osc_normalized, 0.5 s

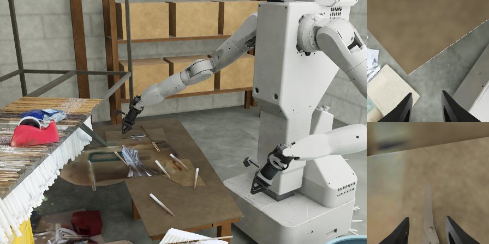R 475 -845 54, 44 -22 -87, -46 -89 -1, 41. L 336 177 106, 30 -40 -86, -81 -59 -1, 32. Base. Camera 1300 1186 900, -49 -80 -34, -85 53 0

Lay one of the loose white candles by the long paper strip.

[-0.099, 0.089, 0.100, -0.017, -0.047, 0.002, 0.06, 0.000, 0.000, 0.000, 0.000, 0.000, 0.000, 0.28, 0.000, 0.000, 0.000]
